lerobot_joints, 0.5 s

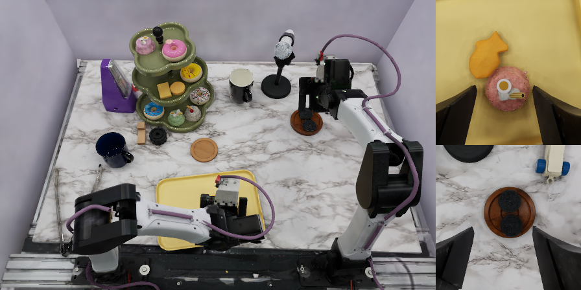R joints 3 103 80 -21 1 0, 477 -276 131, 71 4 -71, 5 -100 0, 75. L joints -80 100 55 -31 -46 -71, 153 4 33, 74 -4 -68, -6 -100 -1, 71. Camera -165 16 955, 51 0 -86, 1 -100 0
{"right_j1.pos": 3.4, "right_j2.pos": 103.4, "right_j3.pos": 79.5, "right_j4.pos": -20.7, "right_j5.pos": 0.8, "right_j6.pos": -0.4, "right_grip.pos": 87, "left_j1.pos": -80.4, "left_j2.pos": 100.2, "left_j3.pos": 55.2, "left_j4.pos": -31.2, "left_j5.pos": -45.8, "left_j6.pos": -70.7, "left_grip.pos": 83}

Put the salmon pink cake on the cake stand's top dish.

{"right_j1.pos": 3.4, "right_j2.pos": 103.4, "right_j3.pos": 79.5, "right_j4.pos": -20.7, "right_j5.pos": 0.8, "right_j6.pos": -0.4, "right_grip.pos": 87, "left_j1.pos": -80.0, "left_j2.pos": 101.8, "left_j3.pos": 55.0, "left_j4.pos": -28.8, "left_j5.pos": -45.8, "left_j6.pos": -70.2, "left_grip.pos": 85}
